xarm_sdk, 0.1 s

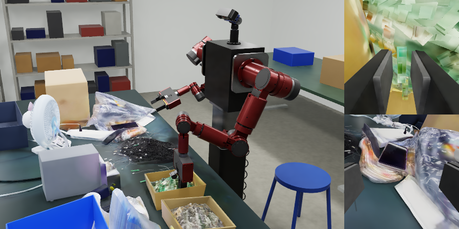R 286 -440 136, 92 -2 -39, 10 -95 29, 78. L 435 404 56, 1 0 -100, -10 -99 0, 17. Camera 945 1676 884, -32 -88 -34, -94 34 0
right.set_servo_cartesian([286.2, -440.4, 136.3, 143.4, -61.3, 39.1])
right.set_gripper_position(846)
left.set_servo_cartesian([434.5, 403.9, 56.5, -180.0, -0.5, -5.9])
left.set_gripper_position(190)

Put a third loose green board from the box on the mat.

left.set_servo_cartesian([434.5, 404.0, 56.4, -179.9, -0.4, -5.9])
left.set_gripper_position(156)
